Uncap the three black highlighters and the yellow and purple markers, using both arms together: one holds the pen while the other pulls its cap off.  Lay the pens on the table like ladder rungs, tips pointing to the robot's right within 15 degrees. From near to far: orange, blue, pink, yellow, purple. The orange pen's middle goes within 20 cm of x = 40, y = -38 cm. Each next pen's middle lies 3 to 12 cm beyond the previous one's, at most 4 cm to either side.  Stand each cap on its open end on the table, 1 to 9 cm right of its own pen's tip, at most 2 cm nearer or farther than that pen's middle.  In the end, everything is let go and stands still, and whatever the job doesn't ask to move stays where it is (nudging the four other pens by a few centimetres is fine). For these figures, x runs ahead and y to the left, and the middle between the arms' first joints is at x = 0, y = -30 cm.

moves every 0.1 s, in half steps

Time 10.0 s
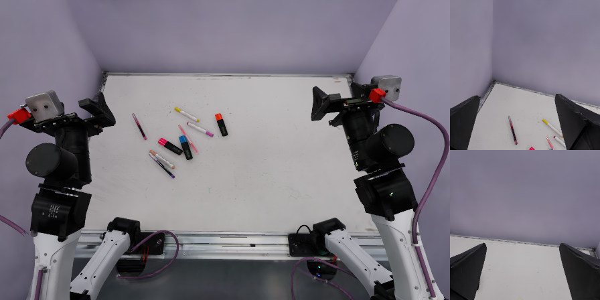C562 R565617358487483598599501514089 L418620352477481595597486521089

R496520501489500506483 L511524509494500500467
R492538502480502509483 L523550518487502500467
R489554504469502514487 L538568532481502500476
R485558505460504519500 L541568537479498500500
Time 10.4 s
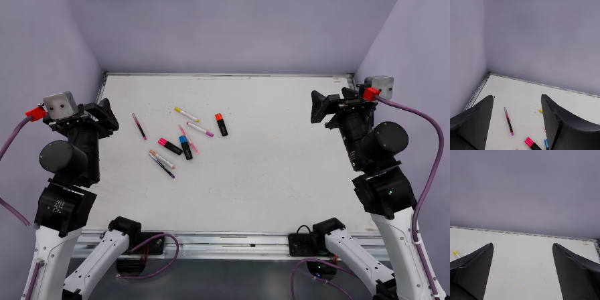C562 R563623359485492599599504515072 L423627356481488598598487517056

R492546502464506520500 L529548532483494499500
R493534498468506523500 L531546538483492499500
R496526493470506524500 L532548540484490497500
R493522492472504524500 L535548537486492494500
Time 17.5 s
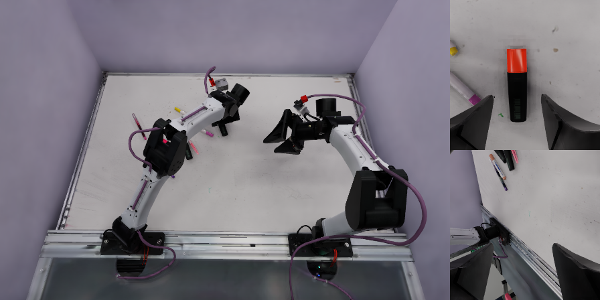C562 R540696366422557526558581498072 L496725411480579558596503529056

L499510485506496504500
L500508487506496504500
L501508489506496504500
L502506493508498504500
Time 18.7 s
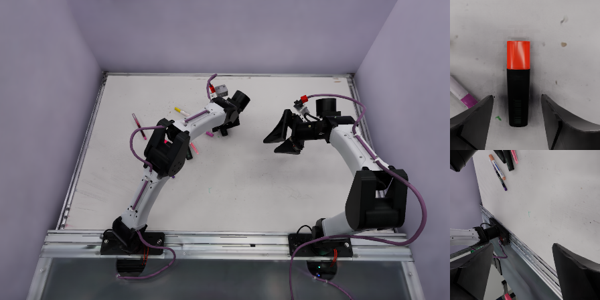C562 R540696366422557526558581498072 L497731409479579558595503531056

L501516496506500504500
L499520496504500505500
L498526494504500505500
L498526494504500505500
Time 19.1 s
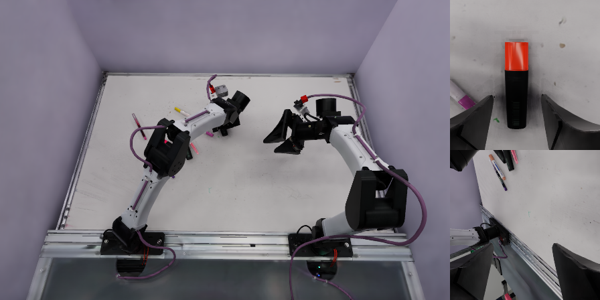C562 R540696366422557526558581498072 L497732410480578559595502531056

L498530492504500505500
L498532492502500508500
L498532492502500508500
L498532494502500508500
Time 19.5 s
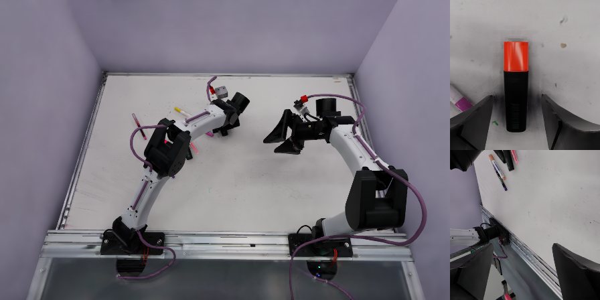C562 R540696366422557526558581498072 L497733410480578559595501531056

L496538493502500508500
L495544491501500508500
L494546489501500508500
L494546489501500508500
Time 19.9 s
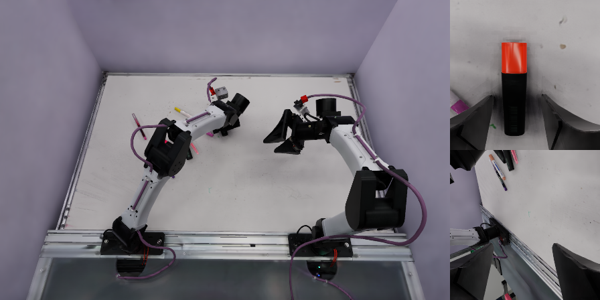C562 R540696366422557526558581498072 L497735410480578560595500531056

L500500500500500500500
L500500500
hold
L503502497
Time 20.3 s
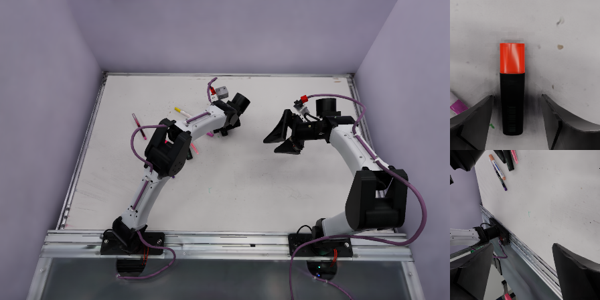C562 R540696366422557526558581498072 L498734410481577560595500531056

L501504497
L501506496
L501506497
L501506497
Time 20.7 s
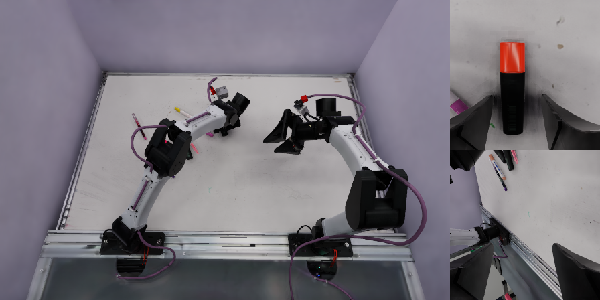C562 R540696366422557526558581498072 L498734410481578560595500531056

L501504497
L497504497500500506460
L492504496499502511460
L492504496499502509460
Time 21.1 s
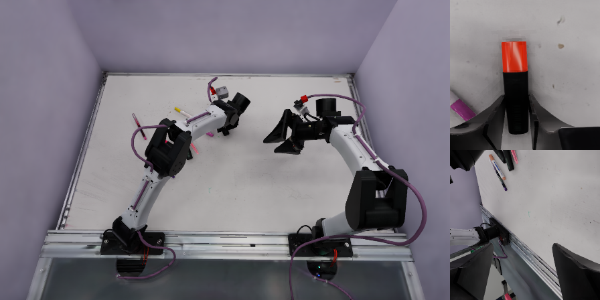C562 R540696366422557526558581498072 L498734410480578560595501531026

L491502497501500508474
L491492499501500508475
L492482496501500508475
L491456499501500508490
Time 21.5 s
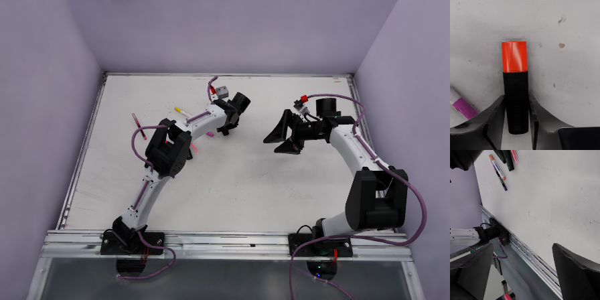C562 R540696366422557526558581498072 L497733410480578559595502531026

L492430501502500508490
L494430496506512506490
L496442487509522508490
L496454474514536510490
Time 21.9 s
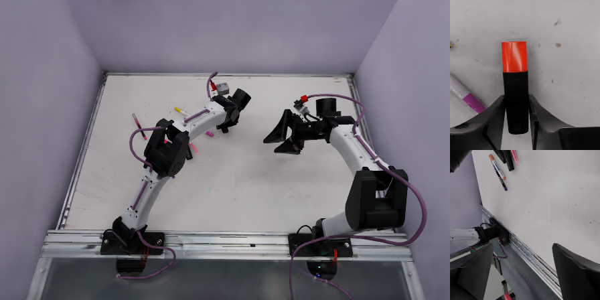C562 R540696366422557526558581498072 L496729409480578559596505527026

L509442470519548506490
L527430472527556500490
L539422477531560492490
L543426478532560490490
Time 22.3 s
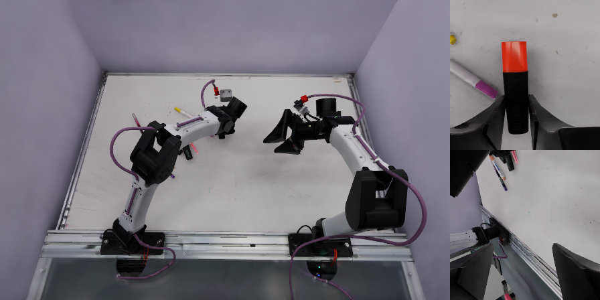C562 R540696366422557526558581498072 L496726401491575565600507505026

L541432478530560490490
L543436478530562490490
L544440473530562488490
L543440469531562486490
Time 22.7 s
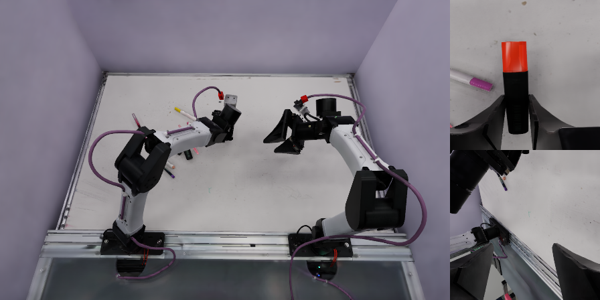C562 R540696366422557526558581498072 L499723396511570570598506479026

L545438469531562486490
L546436468530564484490
L546436468532564481490
L545438464529564480490
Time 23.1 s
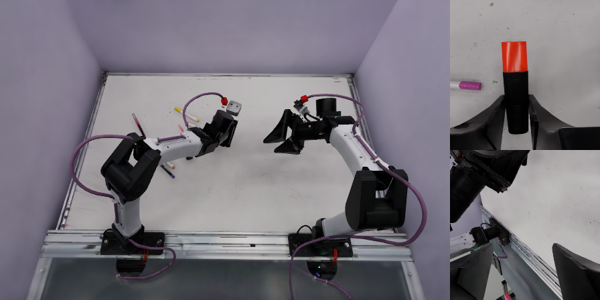C562 R540696366422557526558581498072 L501721390532565569589504455026

L544440461529564480490
L544440461529564478490
L543442459528564476490
L539444458527564474490
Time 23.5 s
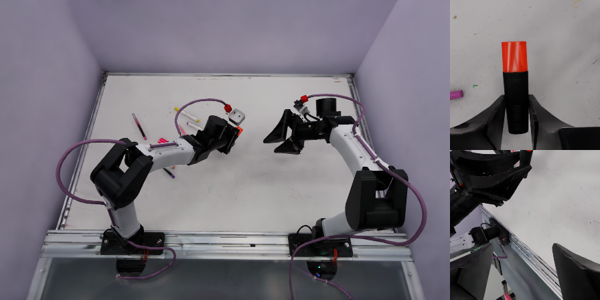C562 R540696366422557526558581498072 L506719383554559561574501433026

L535444459527564474490
L535444457527564472490
L534442455527564472490
L535444451524564471490
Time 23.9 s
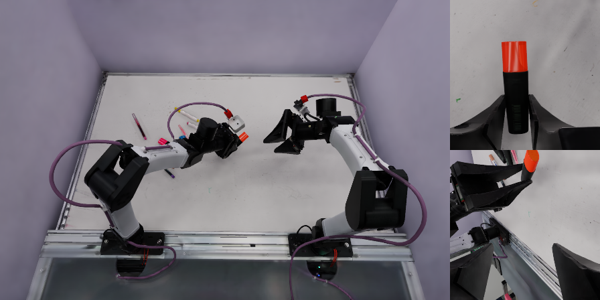C562 R540696366422557526558581498072 L509717378572551547555499416026

L531446448524564471490
L531448446522566470490
L530450442522566470490
L526454443519566469490
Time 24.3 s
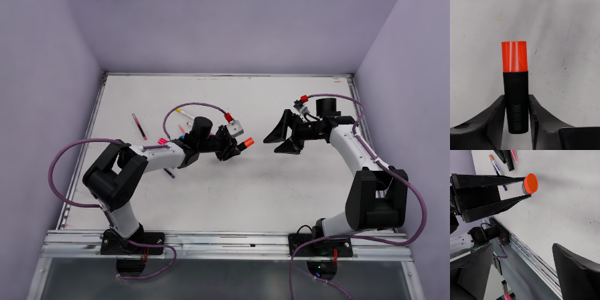C562 R540696366422557526558581498072 L513714372587541528532497405026

L521462443517566469490
R487508500 L517474448515560474490
R475516500 L512484454512554477490
R461526502 L510488465511540482490
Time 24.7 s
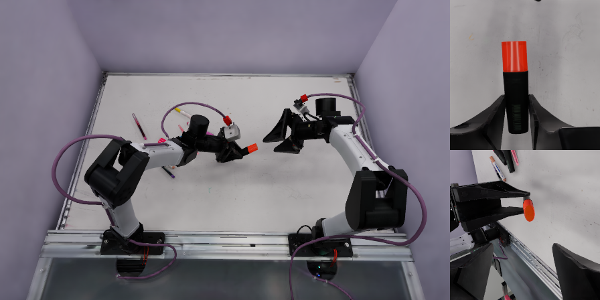C562 R539696367422556527558581499072 L515712367594533507509496400026

R453534498 L507480477512528484490
R457538497 L507474489513518487490
R472534499 L506474494513514487490
R477530501 L505478496511510490490
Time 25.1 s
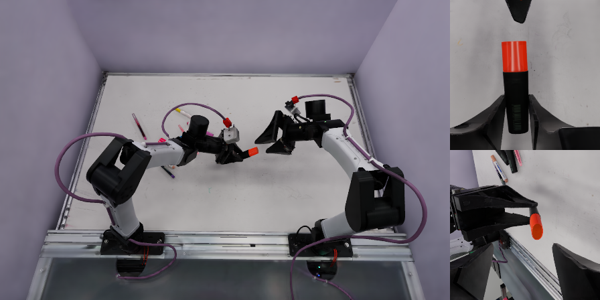C562 R533698367421556527558581500072 L516712365595530501502496400026

R480532498 L504478499511510490490
R478534497 L502482499510508492490
R479534494 L502486499508506493490
R482534495 L502490499505502496490
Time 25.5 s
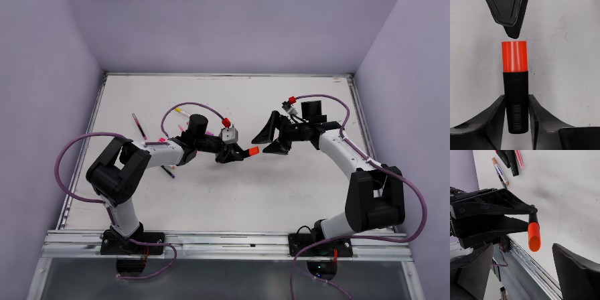C562 R531699368421555528558582501072 L516710365596527499499501400026

R482536495496502499474 L502494499
R483538493493502498474
R487536492493502498480
R491532492493502498500
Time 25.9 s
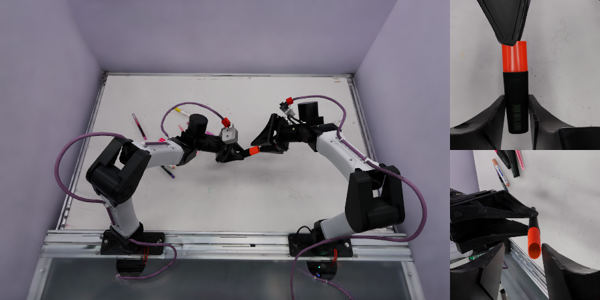C562 R529700368421555528558582501046 L516710365597526499498502400026

R494530494493500498500
R496530493493500498500
R495530491493500498500
R495530491493500498500
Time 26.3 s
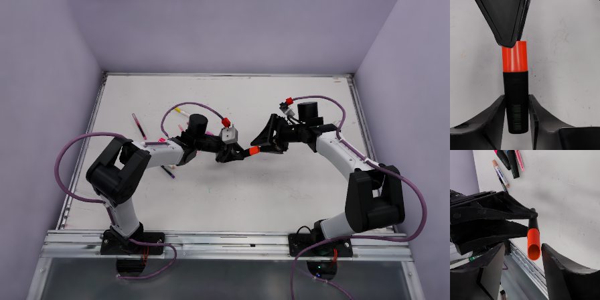C562 R528701368422555528558582500046 L516710365597526499498502400026

R496528493493500498500
R499520496
R500508500
hold
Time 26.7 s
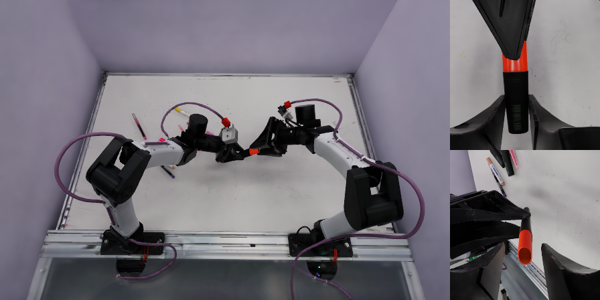C562 R528704367422557527558581498046 L516710365597526499498502400026

hold
hold
hold
R498502501500500500486
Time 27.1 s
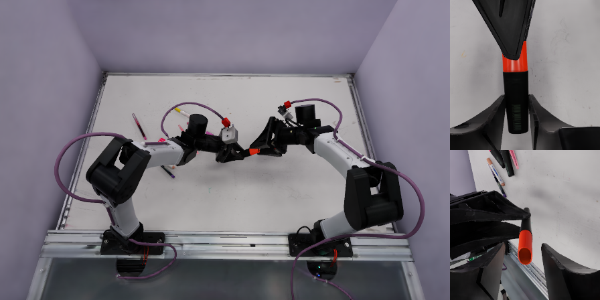C562 R528704367422557527558581498044 L516709365597526499498502400026

R496506501500500500486
R496506501500500500460
R498506501500500500467 L497504499
R501504502500500500477 L497504499
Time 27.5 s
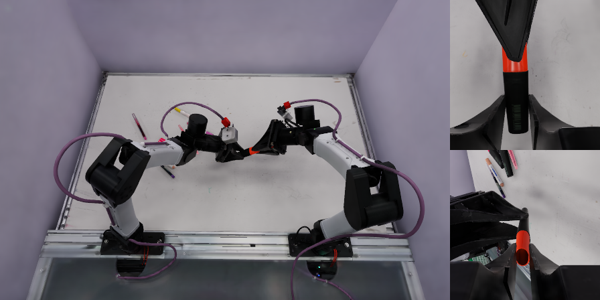C562 R528705367422557527559581498015 L516709365597526500499502400026

R499500503501500502485
R499500503500500500485
R499500503500500500485
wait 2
R505494503 L497504499501502502490
R511490501 L493506498499502504490
R525478500 L485512499499502511490
R538468500 L474520498499502515490
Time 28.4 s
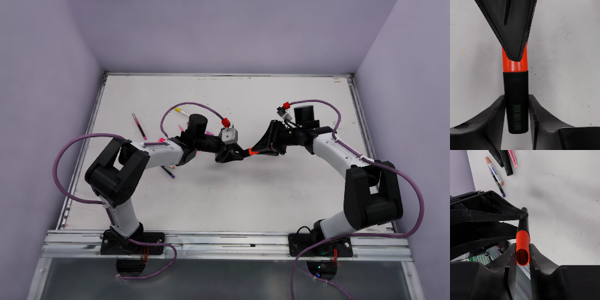C562 R528705366422557526558581498015 L516709365596527499498502400026

R555456501 L465528501499500521490
R570446507 L456538506498498526490
R580444508 L444556508495496531490
R590448505502506493490 L428582504488494540490
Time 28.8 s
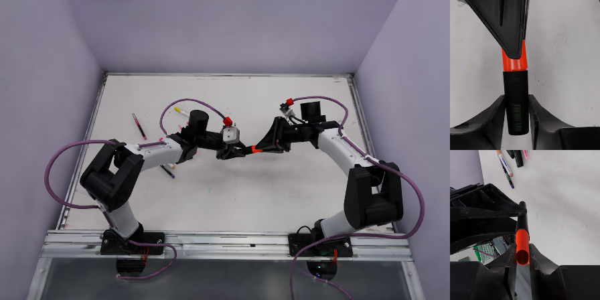C562 R530699366417552521554584501015 L518702365597526497494513401026

R596452505501510491490 L414604501481490546490
R589466509503512489490 L410618500474486548490
R568464497503506491490 L425598497479490540490
R524472477501492485490 L467554483491500530490
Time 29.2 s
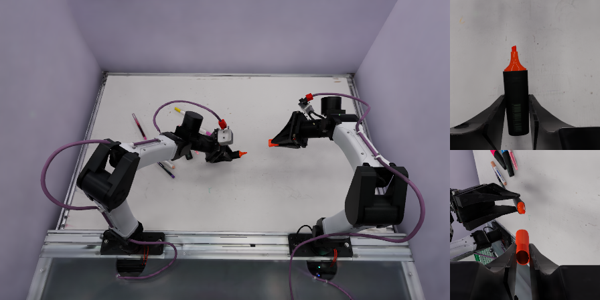C562 R543696369422556527558582496015 L506715366590544501499503400026

R518474477501492477490 L484538476497502530490
R517480480499494465490 L492532463500502534490
R518488477496494455490 L500524456503502537490
R519492473495494447490 L502520455506502538490
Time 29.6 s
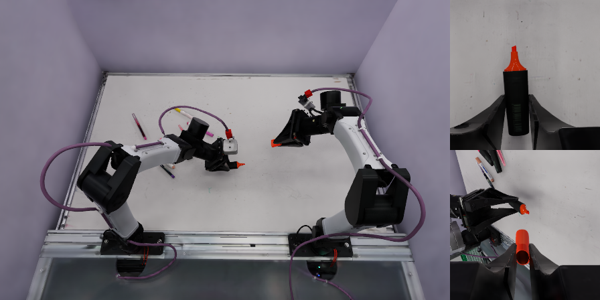C562 R545694368430567525569573497015 L505721358581558497498499400026

R522496470494494443490 L499524458507500540490
R526500469492496442490 L497534472507498535490
R530500469492496444490 L497538484507498529490
R529498474492498456490 L500526500507496521490
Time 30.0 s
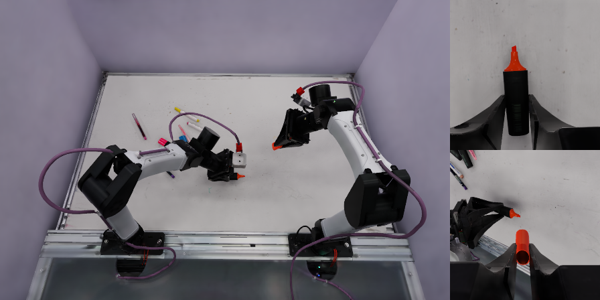C562 R545693365448582522584554499015 L505725351571570497496500400026

R530502476492500456490 L501528508504496513490
R531504477493500458490 L501534510502498508490
R525502479491498461490 L503534510
R525500479493500458490 L504538507
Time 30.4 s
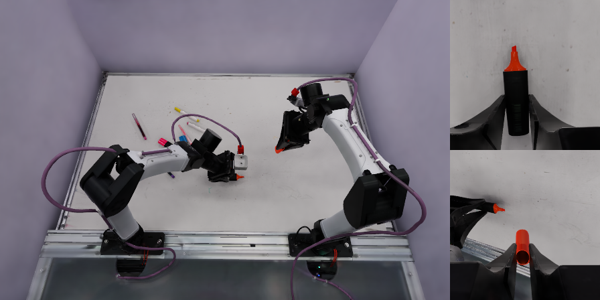C562 R547694363463591520592538499015 L504728351568573499497502400026

R529500480492500454490 L504538505
R527498481491502461490 L504532505
R527498481492504456490 L504528505
R532498481491504452490 L504524507
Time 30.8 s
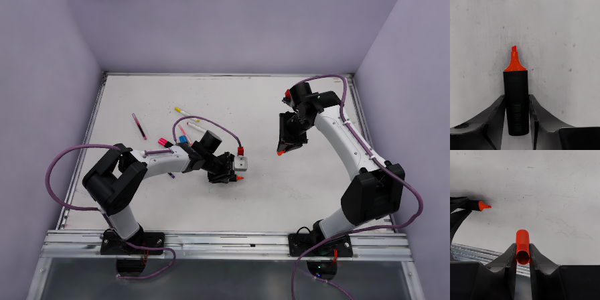C562 R548695362478596517598522500015 L504730351568573499497502400026

R529500480491504452490 L504522505
R530500482492504454490 L504522505
R530496484493506466490 L503522503
R529490486496506476490 L503520503
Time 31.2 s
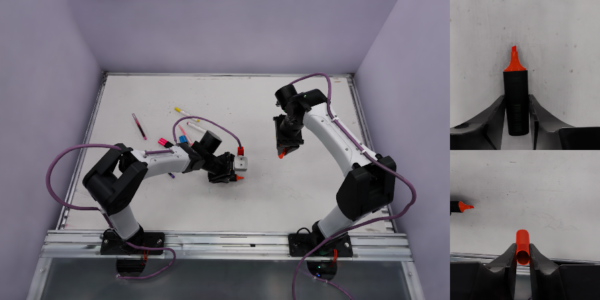C562 R549697361494599514600506500015 L504730351569573500497502400026

R524486490499506484490 L501522504
R520484491498504488490 L501518504
R517484493499504490490 L501510502
R514484491498502492490
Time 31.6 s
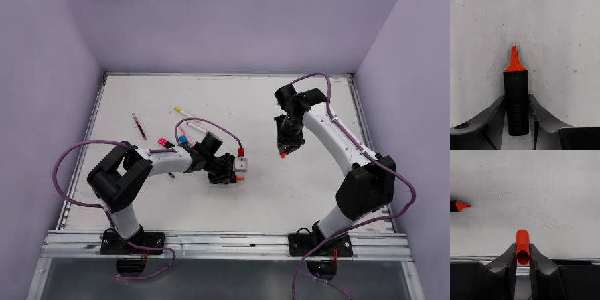C562 R550696361498599515600502499015 L504733352568574499497501400026

R512488492498502494490 L503496503
R510494491
R506498494
R503498497
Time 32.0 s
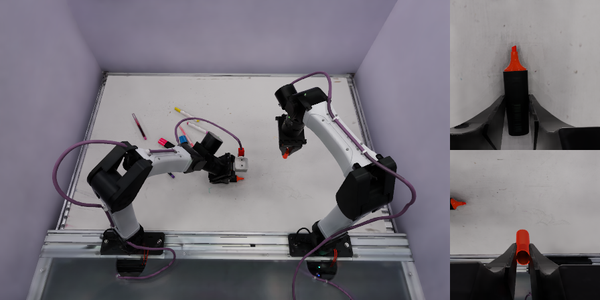C562 R551696360501599514600500498015 L504733352568574499497502400026

hold
hold
R499498503
R499498503
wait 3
L500498500500500500534
L500498500500500500534
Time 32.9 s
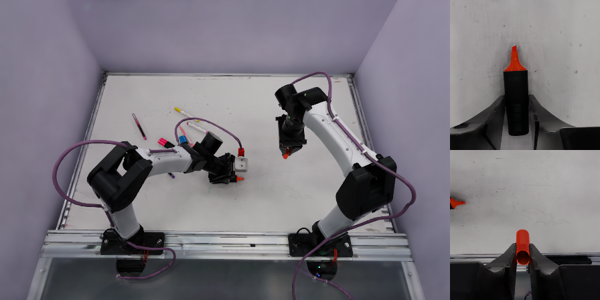C562 R551696360501599513600499498015 L504733352568574499497502400042

L500498500500500500532
hold
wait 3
L500496500
L500494500
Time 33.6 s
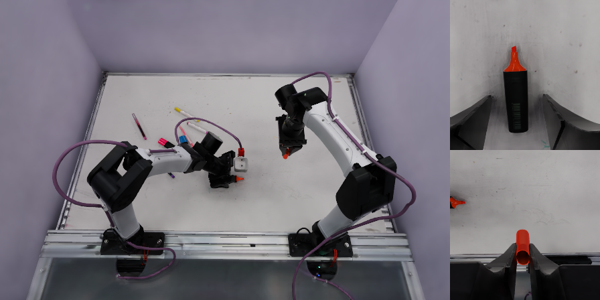C562 R551696360501599513600499498015 L504733352568574499497502400059

L500478500
L498462501
L497436503
L493412504
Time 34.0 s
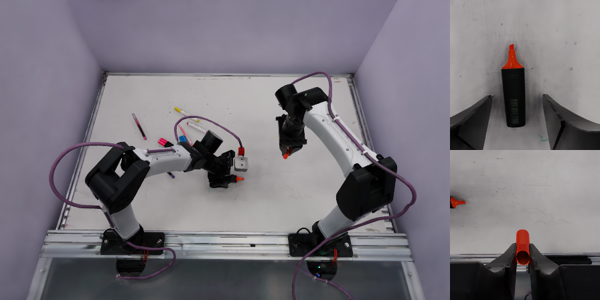C562 R551695360501599514600500498015 L504729351567574498497501400059

L485424511504488499500
L477448512501478502500
L460478519498462507500
L447494530495448510500
